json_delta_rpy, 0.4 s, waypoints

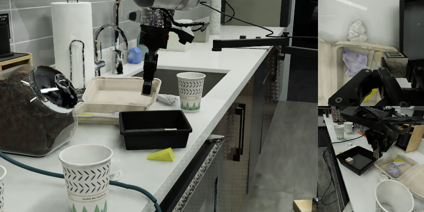R 525 450 108, -1 14 -99, -100 5 2, 30. Camera -614 445 385, 96 -2 -28, -2 -100 0

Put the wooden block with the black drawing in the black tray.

{"arm": {"position": {"x": -79.8, "y": -50.3, "z": -47.7}, "rotation": {"roll": -4.1, "pitch": -0.5, "yaw": 8.2}, "grip": 0.00}}
